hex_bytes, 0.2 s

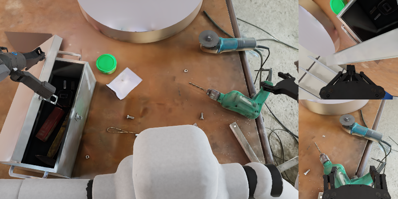R 443 898 436, -37 59 71, 88 -2 47, 72. L -379 798 477, 11 81 58, -77 43 -46, 0. Camera 1151, -1 93 37, 100 1 0

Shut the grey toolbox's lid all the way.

80080080080080080000087B7D585082081980EFFF
